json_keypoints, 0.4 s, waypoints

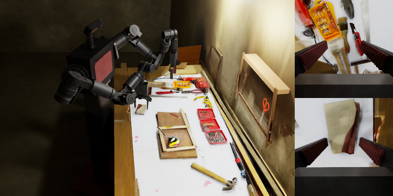R 237 113 10, 0 0 -100, -99 -16 0, 85. L 376 464 120, 2 -2 -100, 1 -100 2, 86. Camera 862 -1473 1265, -28 78 -56, 94 34 0
{"right": {"points": [237.2, 113.4, 129.5, 288.5, 122.1, 9.3, 185.1, 104.8, 9.7]}, "left": {"points": [374.1, 466.4, 239.6, 376.8, 411.3, 120.7, 376.2, 516.8, 118.6]}}

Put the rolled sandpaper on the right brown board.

{"right": {"points": [235.5, 113.9, 118.5, 287.1, 122.5, -1.7, 182.8, 106.1, -1.3]}}
